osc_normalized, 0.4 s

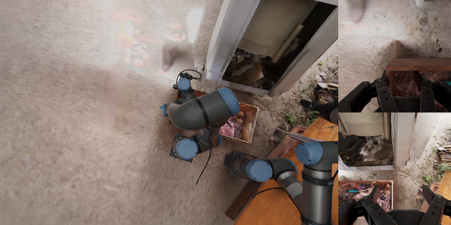R 370 -271 672, 48 -1 -87, 2 -100 2, 87. L 410 330 209, 20 1 -98, 1 -100 -1, 55. Camera 10 325 1456, 16 4 -99, 28 -96 1

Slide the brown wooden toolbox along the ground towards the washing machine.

[0.000, 0.000, 0.000, 0.000, 0.000, 0.000, -0.99, 0.022, 0.067, -0.025, 0.000, 0.000, 0.000, -0.24]
